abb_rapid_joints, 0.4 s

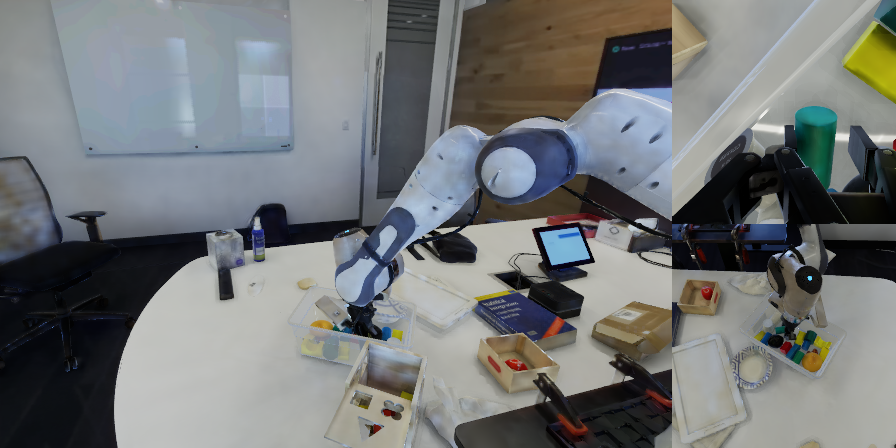R joints 35 64 -7 -86 2 139 109, 549 289 22, -13 -16 -98, 98 14 -15, 43. Camera -149 614 669, 89 -29 -34, -30 -95 2
MoveAbsJ [35.4,63.6,-7.2,-86.5,2.4,138.7,109.3], vmax, fine, tool0;
g_MoveTo 43.1;

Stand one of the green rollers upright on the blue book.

MoveAbsJ [35.4,63.1,-7.2,-87.1,2.4,138.6,109.3], vmax, fine, tool0;
g_MoveTo 42.0;
